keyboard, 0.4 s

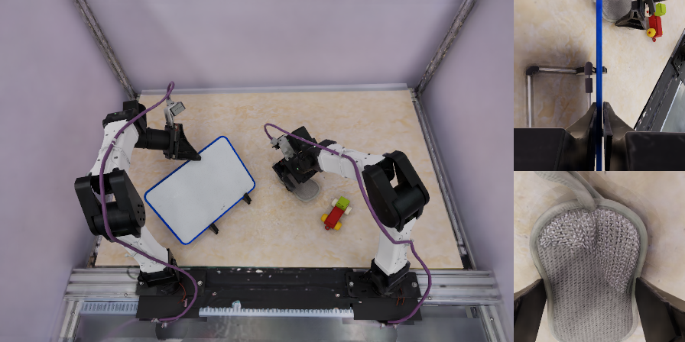R 95 935 502, -26 91 31, 76 0 65, 80. L -214 766 499, 85 49 20, 51 -65 -56, 5. Camera 956, -4 87 50, 100 4 0

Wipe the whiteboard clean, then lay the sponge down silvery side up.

R> a1 r2 x19 L> f2 s1 x5
